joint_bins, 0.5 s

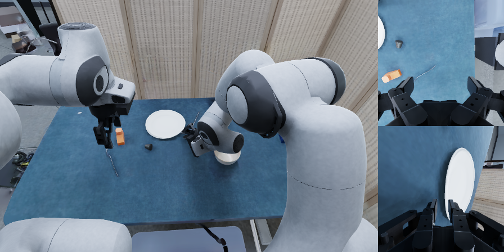R joints 23 31 0 -125 146 145 61, 562 29 41, 59 59 -56, 39 39 83, 20. L joints 0 -41 -1 -154 0 112 46, 325 248 302, -2 1 -100, -100 2 2, 85. Camera -102 16 808, 69 0 -73, 2 -100 2

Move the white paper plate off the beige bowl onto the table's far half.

124 81 131 101 108 144 150 244 128 128 128 128 128 128 128 255
